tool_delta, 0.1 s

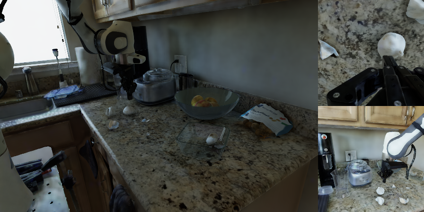R -161 307 933, -1 100 4, -58 -4 81, 2. Camera 405, -2 36 93, 100 6 0

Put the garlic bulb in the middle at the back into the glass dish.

R503511505503501502541
